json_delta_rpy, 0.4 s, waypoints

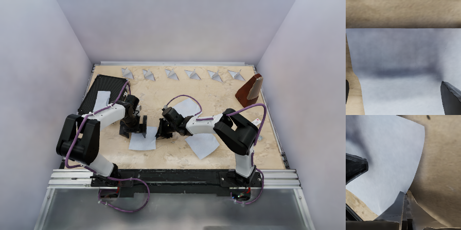R 215 108 15, 14 67 -73, 9 -74 -66, 0. L 223 218 17, 3 -8 -100, 1 -100 8, 86. Camera -106 21 856, 48 0 -88, 0 -100 0

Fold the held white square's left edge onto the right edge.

{"right": {"position": {"x": -0.3, "y": -7.4, "z": -11.6}, "rotation": {"roll": -2.8, "pitch": 0.4, "yaw": -0.5}}, "left": {"position": {"x": -0.4, "y": -29.3, "z": 3.2}, "rotation": {"roll": -4.4, "pitch": 0.7, "yaw": 0.1}}}
